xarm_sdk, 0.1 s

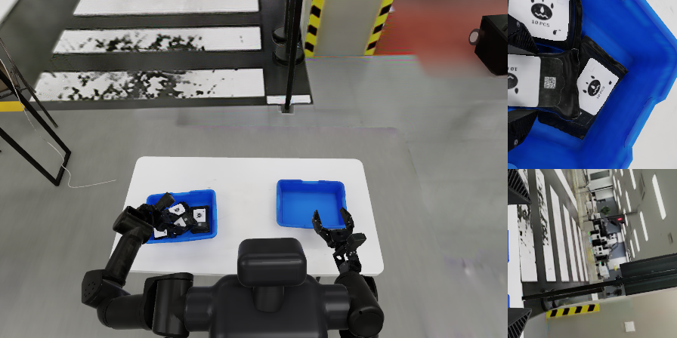R 403 -261 257, 99 17 0, 17 -97 -18, 104. L 426 348 39, 21 -49 -84, -81 -57 13, 61. Camera -121 27 1334, 55 0 -84, -1 -100 0
right.set_servo_cartesian([402.6, -261.4, 256.7, -90.7, -79.8, -79.4])
right.set_gripper_position(850)
left.set_servo_cartesian([426.4, 347.9, 39.2, 171.3, -31.3, -50.6])
left.set_gripper_position(495)

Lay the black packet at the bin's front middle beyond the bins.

left.set_servo_cartesian([433.7, 338.7, 55.7, 170.7, -34.8, -49.9])
left.set_gripper_position(160)
